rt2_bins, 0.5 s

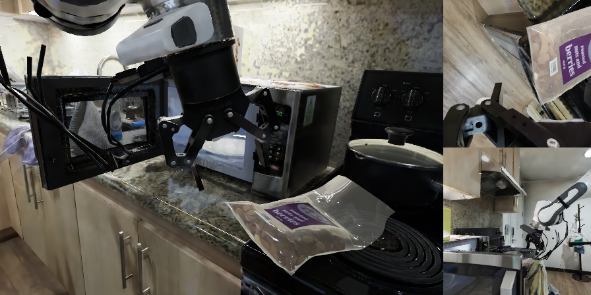R 579 -194 190, 27 -14 -95, 85 -44 31, 88. Camera 333 -433 336, 65 70 -29, 74 -67 5

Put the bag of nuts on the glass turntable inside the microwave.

0 129 123 127 129 128 126 0
